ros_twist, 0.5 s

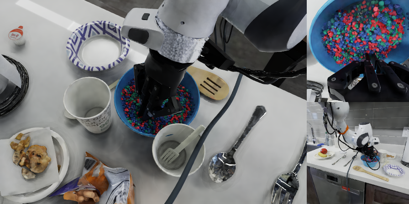R 713 -65 51, 41 1 -91, 16 98 9, 11. Camera 853 121 559, -30 -34 -89, -75 66 -1

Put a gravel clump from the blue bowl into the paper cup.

twist: {linear: {x: 0.003, y: -0.005, z: 0.141}, angular: {x: -0.04, y: 0.11, z: 0.00}}
gripper: {position: 0.000}
